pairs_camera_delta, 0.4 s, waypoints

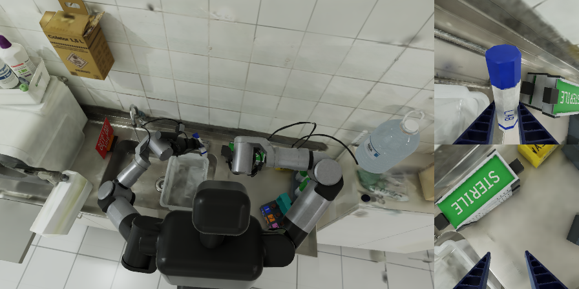R 125 99 1133, 18 17 97, 67 70 -25, 45. L -82 12 1293, 56 -2 83, 78 -33 -54, 28. Camera 1239, 1 -47 -88

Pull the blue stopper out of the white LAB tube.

R: position x=-42 y=-16 z=+10 rotation rx=+8.6 ry=-13.0 rz=-32.1 grip=-1 | L: position x=+41 y=+25 z=-25 rotation rx=+25.1 ry=+10.7 rz=+23.4 grip=-14
